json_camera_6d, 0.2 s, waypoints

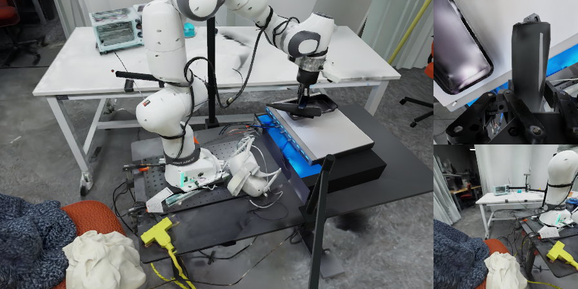R 324 -145 1138, -4 78 62, -17 61 -78, 46. Camera 888, 0 -73 -68
{"arm": {"position": [0.324, -0.145, 1.138], "rotation": [0.984, 0.140, -0.106, -0.170, 0.607, -0.776], "gripper": 0.046}}

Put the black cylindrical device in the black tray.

{"arm": {"position": [0.359, -0.173, 1.175], "rotation": [0.999, 0.039, 0.010, -0.018, 0.657, -0.754], "gripper": 0.006}}
